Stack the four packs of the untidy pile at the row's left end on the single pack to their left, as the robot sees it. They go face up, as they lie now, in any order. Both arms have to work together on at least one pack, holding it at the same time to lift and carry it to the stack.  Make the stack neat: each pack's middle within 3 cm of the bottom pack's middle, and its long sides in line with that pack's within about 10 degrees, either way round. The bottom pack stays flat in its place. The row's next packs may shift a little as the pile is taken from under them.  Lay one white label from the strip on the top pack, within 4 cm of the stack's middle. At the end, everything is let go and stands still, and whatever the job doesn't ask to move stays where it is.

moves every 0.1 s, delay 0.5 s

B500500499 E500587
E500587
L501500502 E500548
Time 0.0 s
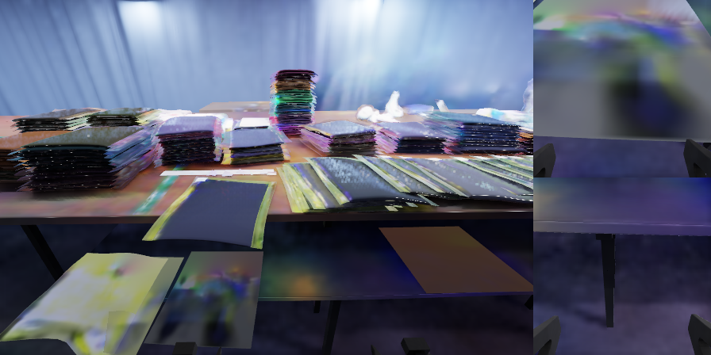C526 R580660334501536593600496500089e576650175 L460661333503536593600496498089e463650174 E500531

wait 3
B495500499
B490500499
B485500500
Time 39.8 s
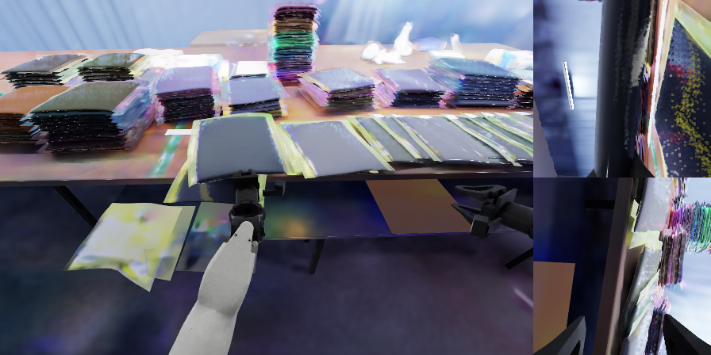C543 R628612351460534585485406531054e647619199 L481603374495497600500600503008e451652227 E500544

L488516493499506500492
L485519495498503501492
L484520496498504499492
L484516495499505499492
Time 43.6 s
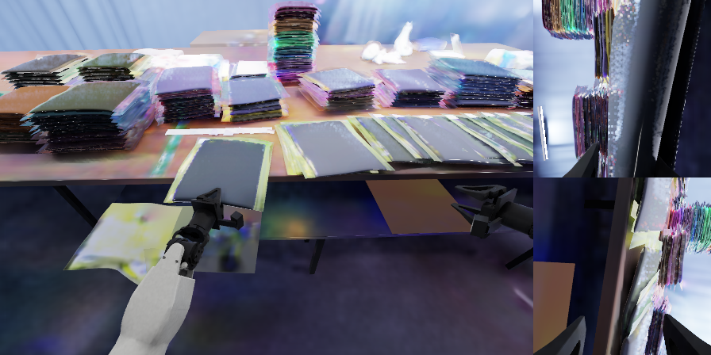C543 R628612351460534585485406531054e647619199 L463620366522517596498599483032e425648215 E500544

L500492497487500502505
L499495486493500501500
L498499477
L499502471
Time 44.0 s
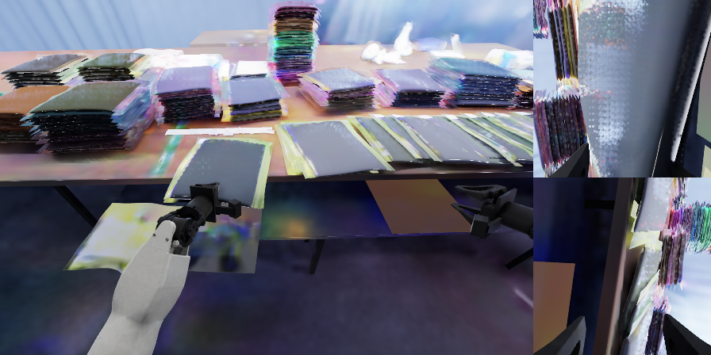C543 R628612351460534585485406531054e647619199 L462619367520543588495590457045e421646226 E500544

L496509469497500501500e486498472
L502505471e489497477
L507501473
L520499480
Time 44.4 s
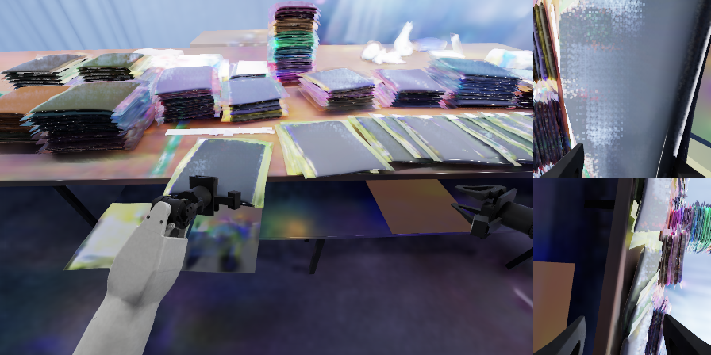C543 R628612351460534585485406531054e647619199 L462614364520551584494586450049e419644231 E500544

L531499485
L534498489
L535493492
L534491493
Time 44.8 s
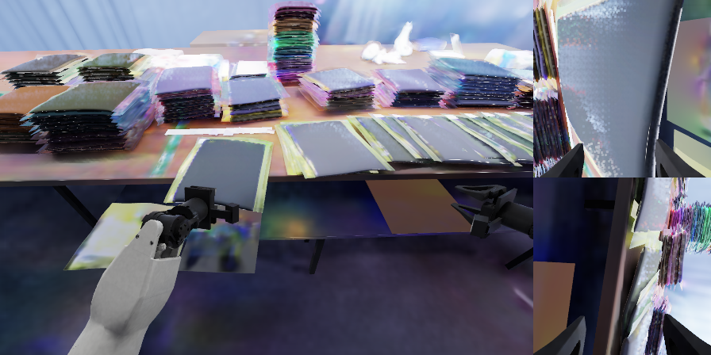C543 R628612351460534585485406531054e647619199 L462614353519551584494586449049e416644224 E500544

L537490494
L527494495
L526496499499501499500
L530498500
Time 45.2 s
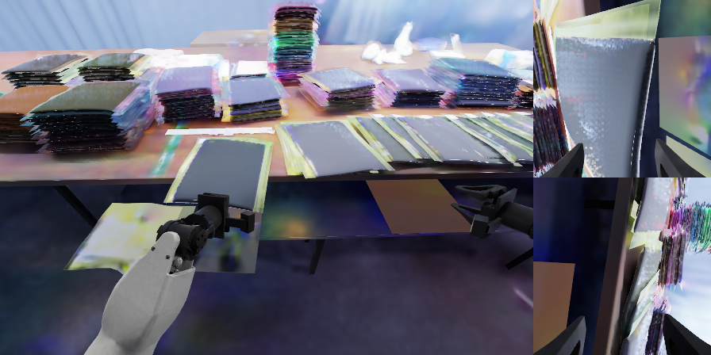C543 R628612351460534585485406531054e647619199 L474614348519553583493585448049e419645224 E500544

L539497500500501499500
L541500503500502498507
L537503507500502498507
L537504509
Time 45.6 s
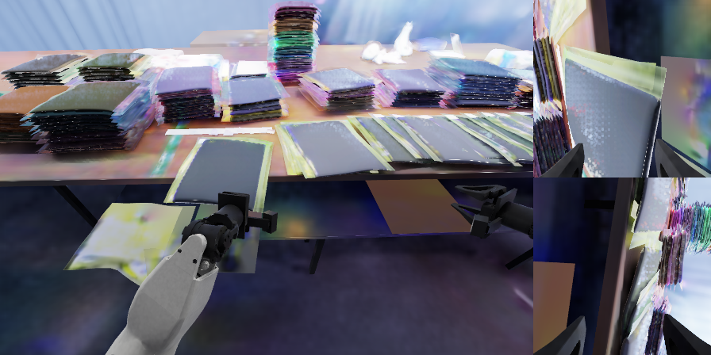C543 R628612351460534585485406531054e647619199 L484611347519552583494585448049e426647229 E500544

L538505511500502498507
L538506513501503497507
L536509513500502497500
L525508507
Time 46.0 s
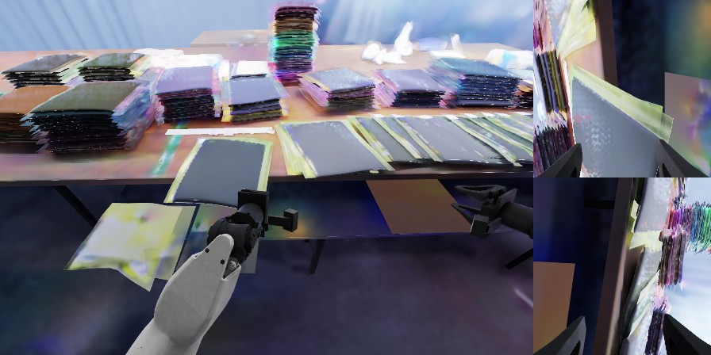C543 R628612351460534585485406531054e647619199 L499611348522550584494586450055e434648234 E500544

L526506508499502499507e514498510
L530506511501502499507e516498511
L535506514501502498500
L528507507
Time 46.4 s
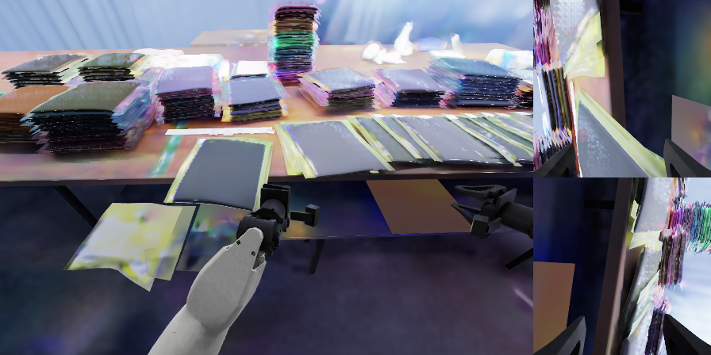C543 R628612351460534585485406531054e647619199 L512613353525548584495587452061e442649238 E500544

L528506507499503498506
L531508510500503498506
L536509513500503498500
L527507507
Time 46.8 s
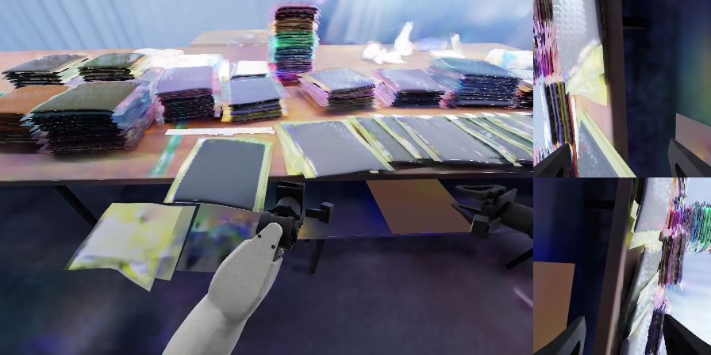C543 R628612351460534585485406531054e647619199 L523615357528545585496589454068e449649241 E500544

L530506506499503499507
L532507510500502498507
L537508513500502498500
L529506506499503499500
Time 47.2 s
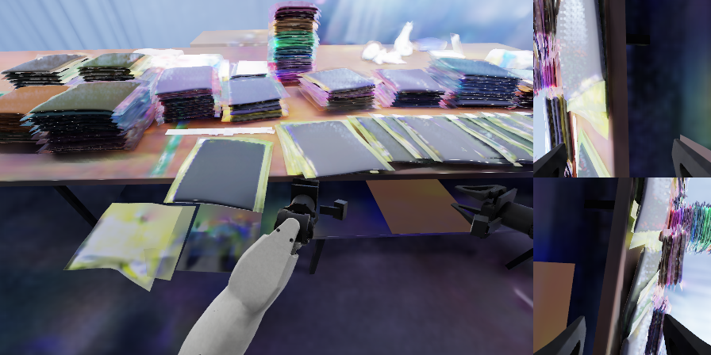C543 R628612351460534585485406531054e647619199 L533617362531543585498589455073e456649244 E500544

L529506506499503499506
L531507512500503498506
L534509515499503498500e514491518
L535508517499503498500e513488522
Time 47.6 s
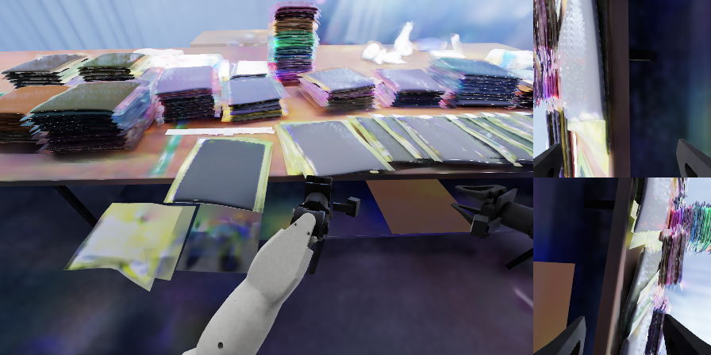C543 R628612351460534585485406531054e647619199 L544619366534541585499590457079e463648246 E500544

L530507523
L520506518499501500500
L513506521499502499505
L510506528499502499505e501486525
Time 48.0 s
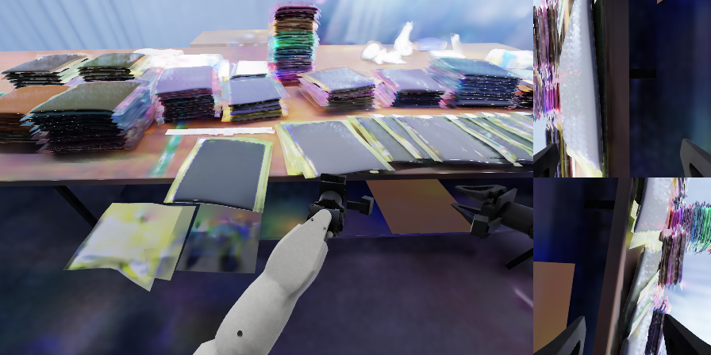C543 R628612351460534585485406531054e647619199 L555622370538539584501590457084e470646250 E500544

L505506522e495487524
L500501522
L499503521
L501511515
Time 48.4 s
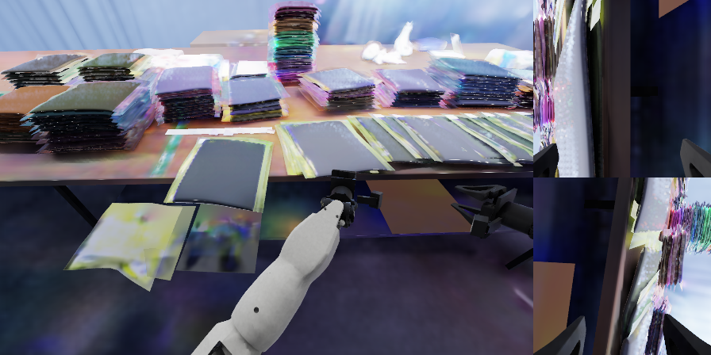C543 R628612351460534585485406531054e647619199 L564624378541537583501591459086e474643257 E500544

L501515507e493494509
L503514502e491496507
L502514500
L499514499
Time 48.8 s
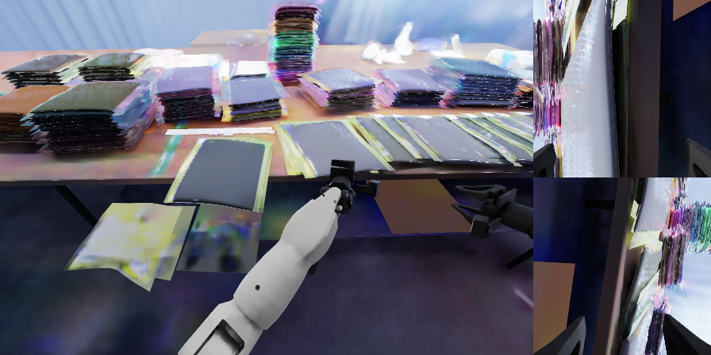C543 R628612351460534585485406531054e647619199 L565624388541536584502592460089e474639264 E500544

L498515498
L499510497e491498503
L500512497e490498504
L498514497
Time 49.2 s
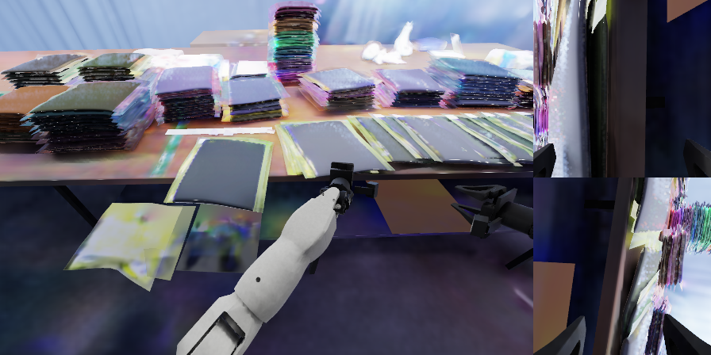C543 R628612351460534585485406531054e647619199 L567628389542537583502591459089e474638266 E500544

L498515497
L499516497
L499514498
L499513497498500502500
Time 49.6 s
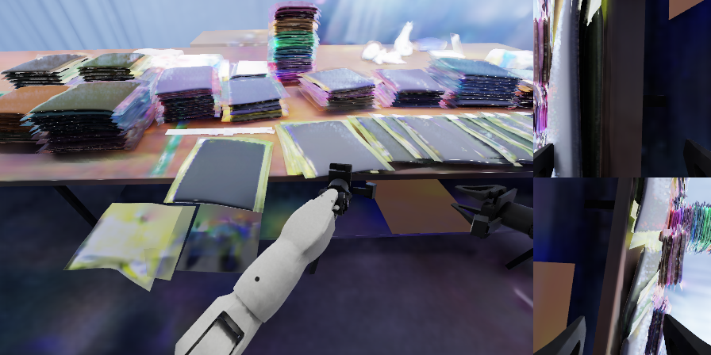C543 R628612351460534585485406531054e647619199 L566630390542535584503592460089e472638266 E500544

L499512497497500502500
L499512497497500502500e495499501
L499512496497500502500
L499512497497500502500
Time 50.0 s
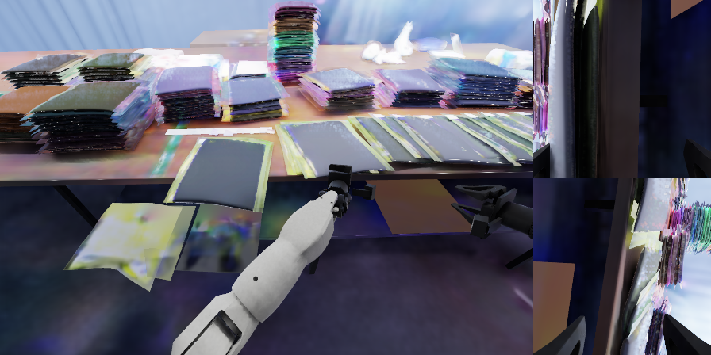C543 R628612351460534585485406531054e647619199 L566630390542534584503592461089e471638267 E500544

L499511497497500501500
L499510497497501501500
L499509497497500501500
L499509497
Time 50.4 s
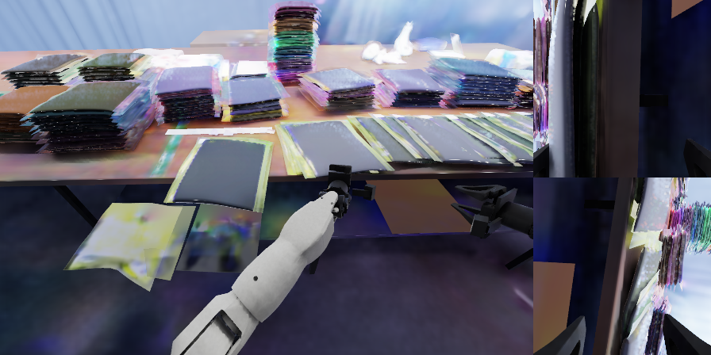C543 R628612351460534585485406531054e647619199 L566631390541534584503592461089e471638267 E500544

L499509497
L499508497
L499509490
L500509482
L500510476
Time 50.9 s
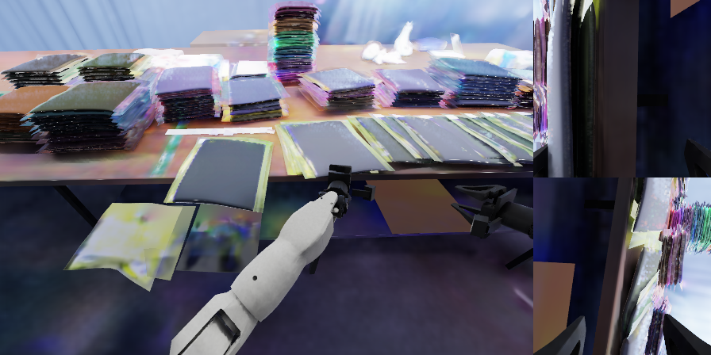C543 R628612351460534585485406531054e647619199 L566631390542534584502592461090e470638267 E500544

L501511475
L501507481501500501492
L501504488504499501492e491503494
L500498497511497501475e494502496
L499494503515496501480
L499492506517494502471
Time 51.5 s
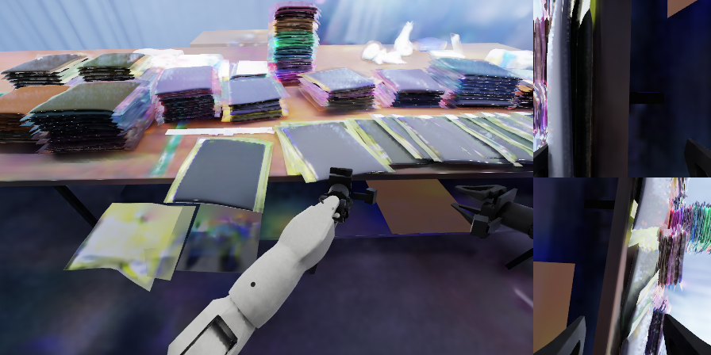C543 R628612351460534585485406531054e647619199 L565631384541535584503592461090e468639265 E500544

L500492505517493502483
L501490504514493502471
L502490503511495502482
L502489501507496501473
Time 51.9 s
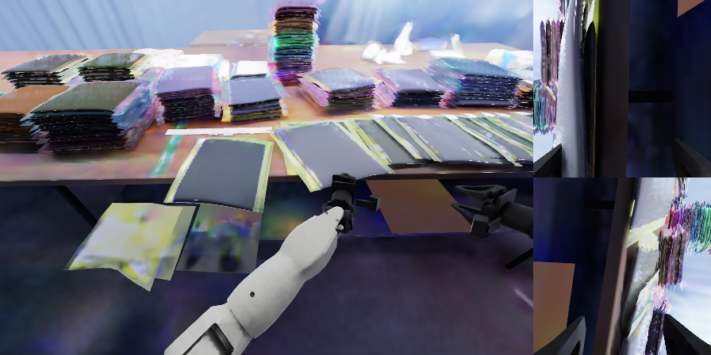C543 R628612351460534585485406531054e647619199 L566628383538522590503597475061e467641262 E500544

L502490500504498500484
L502491500502499499484
L501495500501499499492
L502491500500499502494
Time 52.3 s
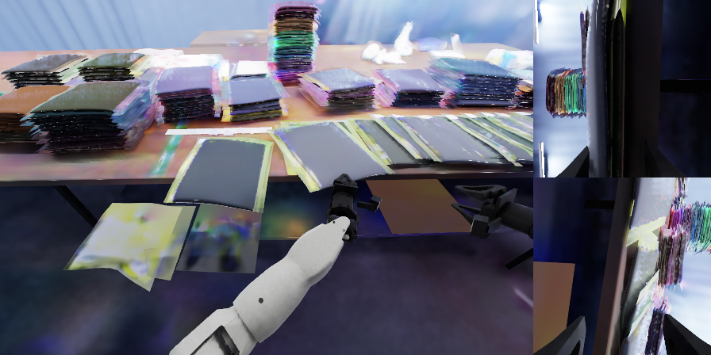C543 R628612351460534585485406531054e647619199 L565624385529503596501600497023e469641261 E500544

L501487500500499504494
L490481500500500505494
L479477501501501506494
L467479502502500503494e476502498
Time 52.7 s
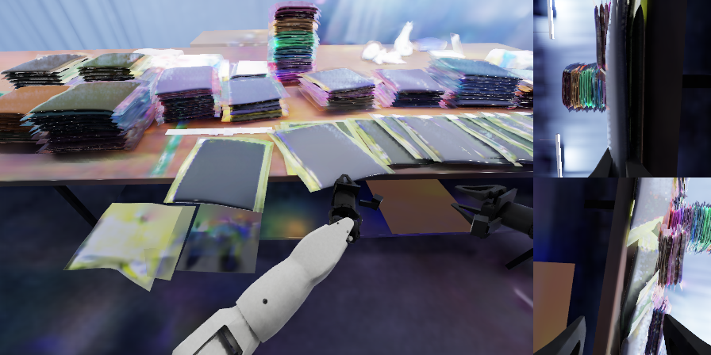C543 R628612351460534585485406531054e647619199 L565622385527499596500600501006e470641262 E500544

L464480503503499499494e480505491
L468484501504499497494
L483487499504500499494
L489483499504501498494
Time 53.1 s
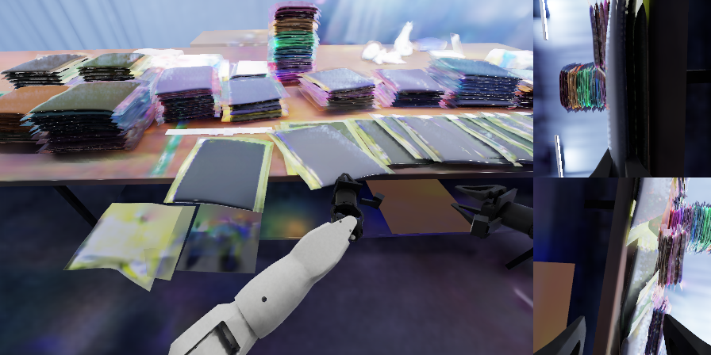C543 R628612351460534585485406531054e647619199 L563619384527504596494600497006e466640263 E500544

L489481499503500496494
L489481499503500496494e497502494
L489481500504500497494
L491482500505500498494
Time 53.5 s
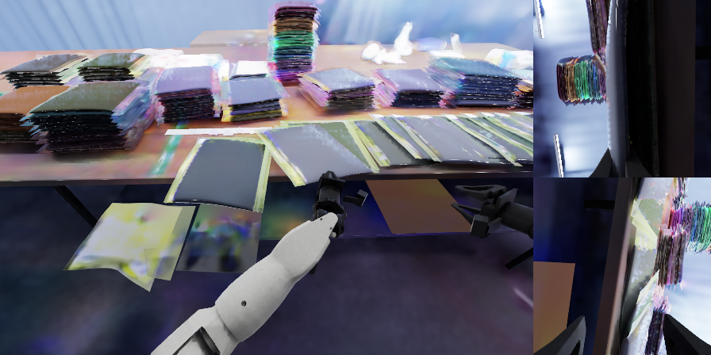C543 R628612351460534585485406531054e647619199 L550619385526504597493600497006e459642261 E500544

L493482499505500498494
L493480500504500497494
L492479501505500497494
L493479501505500497494
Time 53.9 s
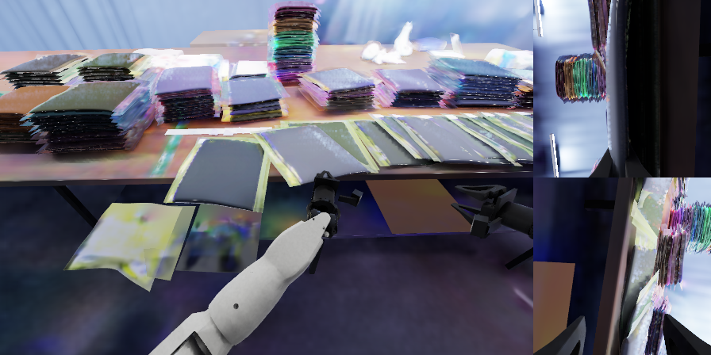C543 R628612351460534585485406531054e647619199 L547618385526505596497600495006e457643260 E500544

L496480500505500498494
L499480500505500498494
L501481500505501499494
L501481500505500499494
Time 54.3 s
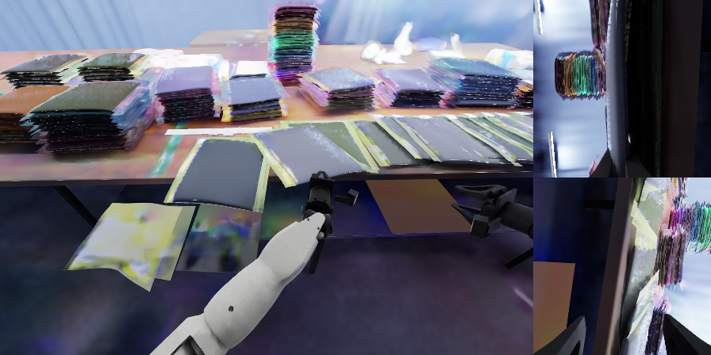C543 R628612351460534585485406531054e647619199 L544617384526505596498600495006e455643258 E500544

L500481500505500499494
L500482500505500499494
L501484500504500499494
L500489501
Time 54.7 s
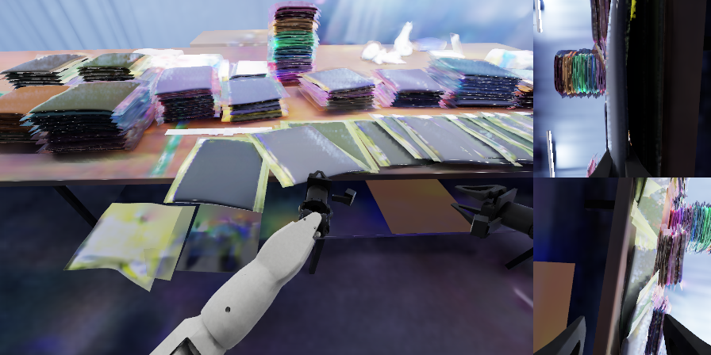C543 R628612351460534585485406531054e647619199 L543617384526505596499600495006e455643258 E500544

L500492501
L499494501
L500495501
L500497501
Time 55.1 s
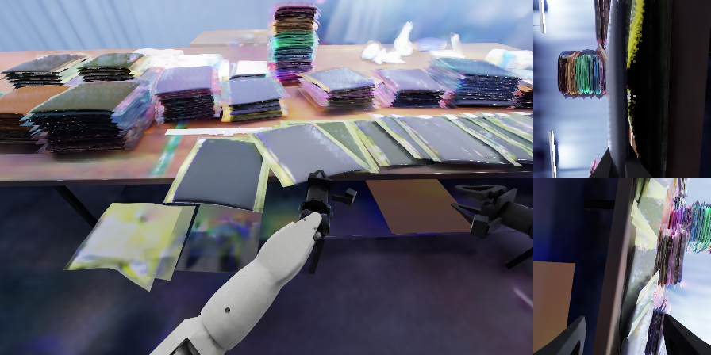C543 R628612351460534585485406531054e647619199 L543616384527503596500600497006e455643258 E500544

hold
hold
hold
hold
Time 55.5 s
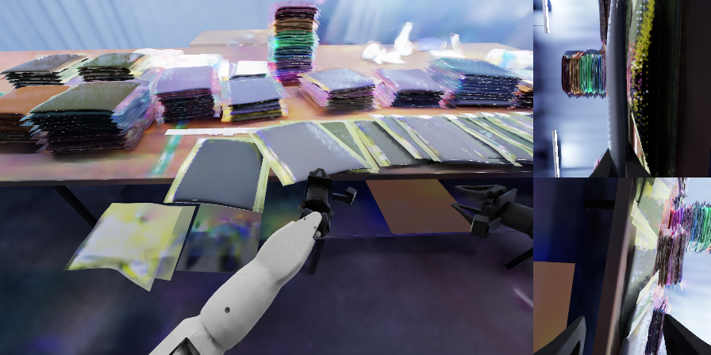C543 R628612351460534585485406531054e647619199 L543614384526502596500600498006e455643258 E500544

L486496497500503500494
L472492494500505500494
L462491493500505500494
L457497494499504501494
L464498491499506501494
L468496489499506501494
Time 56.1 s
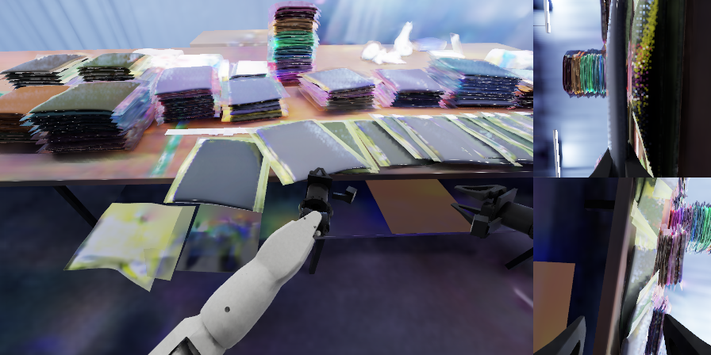C543 R628612351460534585485406531054e647619199 L543613384528501596501600498006e452643257 E500544

L465497491499505500494
L463499491499506500494
L464499492499506500494
L463501492499505501494
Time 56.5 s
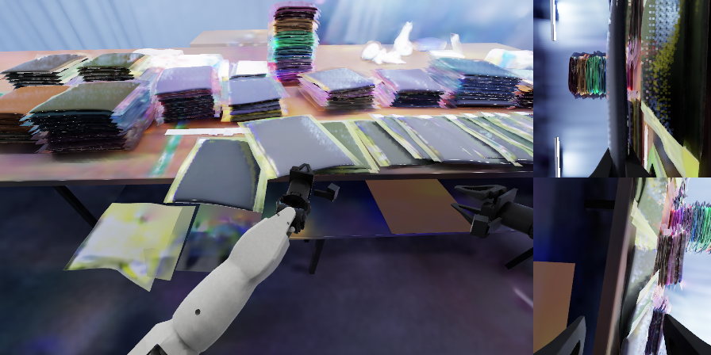C543 R628612351460534585485406531054e647619199 L528607382535500594500600500006e439642255 E500544

L464503492499506501494
L466502491500506500494
L463503493499505500494
L463504492499506500494
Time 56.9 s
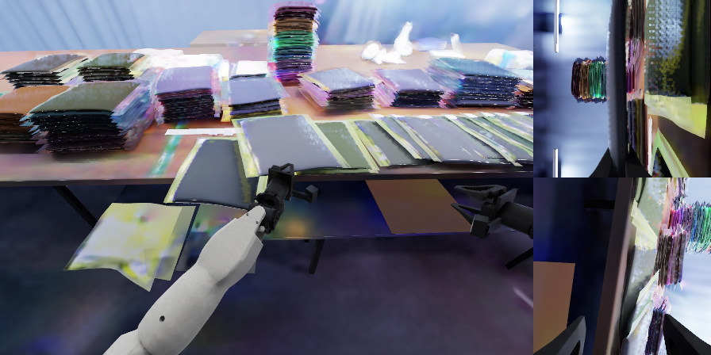C543 R628612351460534585485406531054e647619199 L515606379542500591501600500006e426640250 E500544

L465505492499506501494
L463504492499505501494
L463503492499506500494
L465503492499506500494
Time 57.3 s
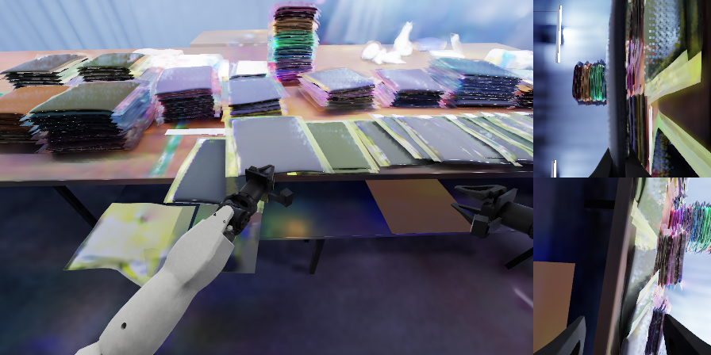C543 R628612351460534585485406531054e647619199 L501605377549500587501600500006e413637245 E500544

L463505493499505501494
L462506493498505501494
L463505493498505500494
L463508494498505500494
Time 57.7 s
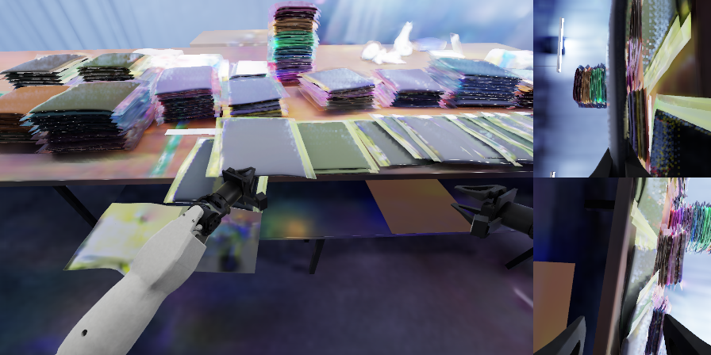C543 R628612351460534585485406531054e647619199 L487605374556499583501600500006e402632239 E500544

L463510494499506500494
L470510495499505500494
L473512497498503500494
L479513496498503500494
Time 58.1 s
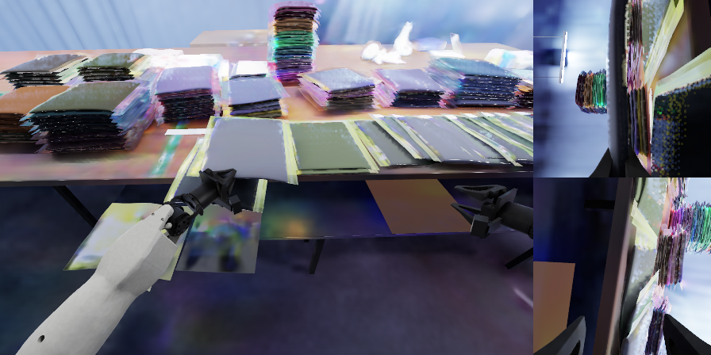C543 R628612351460534585485406531054e647619199 L473605372562500578500600500006e392626234 E500544

L481512496499503499494
L488509497
L489509499
L492509498499501499494
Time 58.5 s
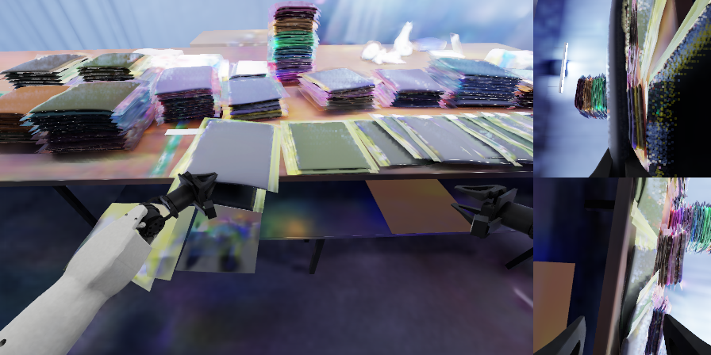C543 R628612351460534585485406531054e647619199 L461608371568501574499600500006e384620230 E500544

L492509498
L492508498
L494506499499501500494
L496506499
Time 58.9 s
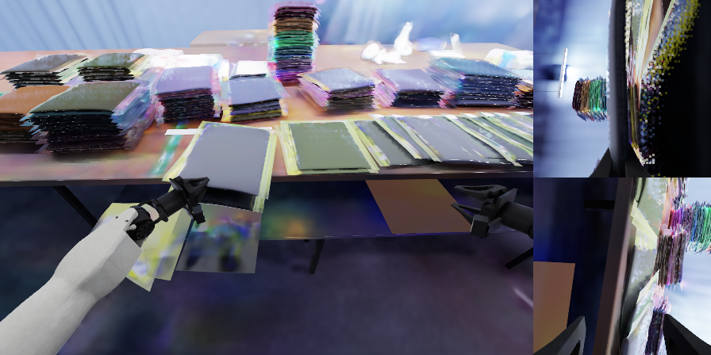C543 R628612351460534585485406531054e647619199 L456611370570500572499600500006e382618228 E500544

L497506500
L499507499
L500506499
L500504499
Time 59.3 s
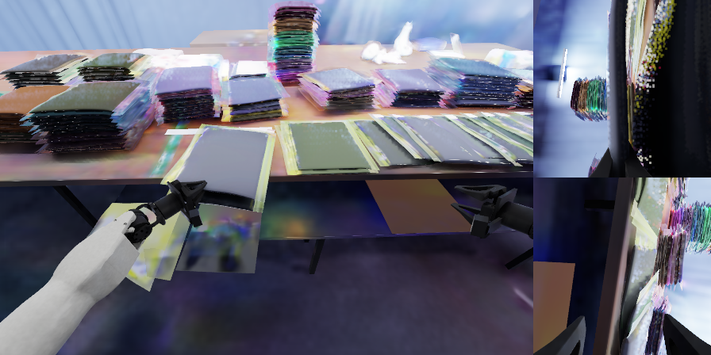C543 R628612351460534585485406531054e647619199 L454614369571500571500600500006e382618227 E500544

L500503499
L500502499
L500502499
L500502499
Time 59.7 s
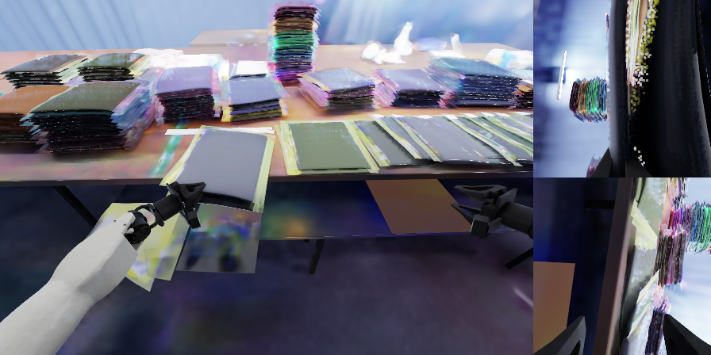C543 R628612351460534585485406531054e647619199 L453616369571501571499600500006e382618227 E500544

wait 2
L500497500499500499514
L500493500499500500511
L500492500496500501519
L501495500492501502512
L501496502486502503514
L500497504482502504508
